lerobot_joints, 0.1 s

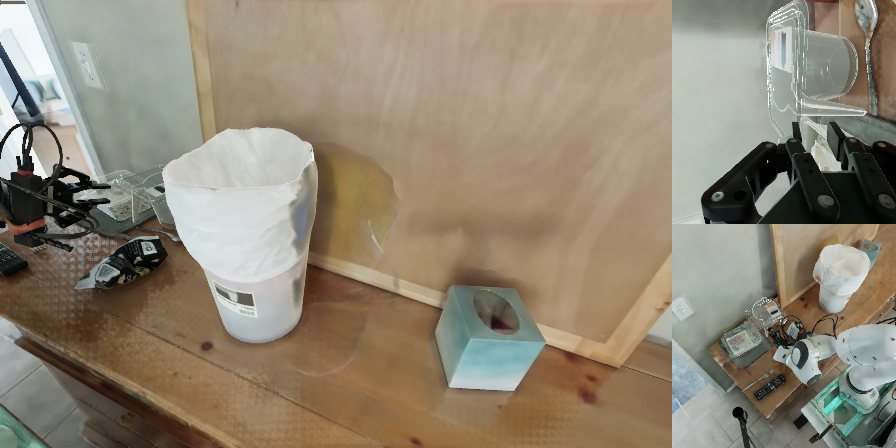R joints -3 -19 44 -162 -117 139 68, 438 195 131, 94 -12 -33, -32 5 -95, 31. Camera 75 -559 525, 75 34 -56, 44 -90 5
{"j1.pos": -2.9, "j2.pos": -18.6, "j3.pos": 44.1, "j4.pos": -161.6, "j5.pos": -116.9, "j6.pos": 139.3, "j7.pos": 68.2, "grip.pos": 36}

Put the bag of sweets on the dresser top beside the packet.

{"j1.pos": -4.2, "j2.pos": -17.4, "j3.pos": 38.0, "j4.pos": -152.1, "j5.pos": -91.7, "j6.pos": 157.4, "j7.pos": 36.6, "grip.pos": 36}
